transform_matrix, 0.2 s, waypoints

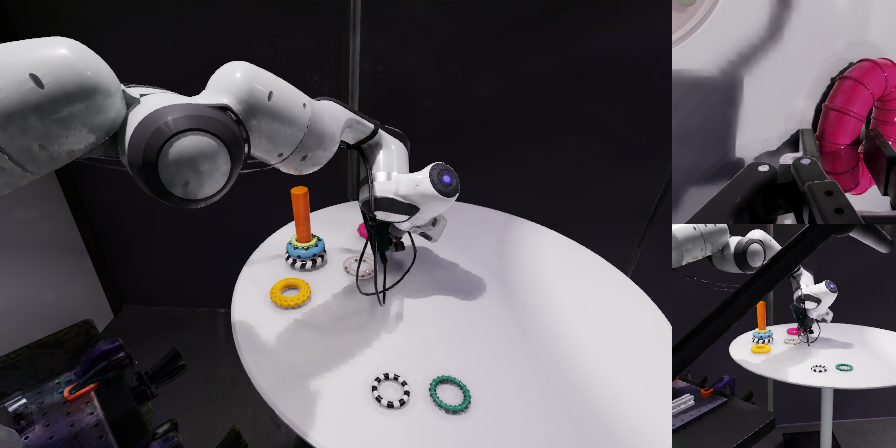R 829 20 24, 30 63 -72, 32 64 69, 34. Camera 180 -472 501, 61 63 -48, 71 -70 -1
matrix: -0.898 0.321 0.303 0.829 0.441 0.644 0.625 0.020 0.005 0.694 -0.719 0.024; gripper: 0.034

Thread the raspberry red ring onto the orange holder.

matrix: -0.897 0.321 0.303 0.830 0.442 0.646 0.622 0.022 0.004 0.692 -0.722 0.021; gripper: 0.033
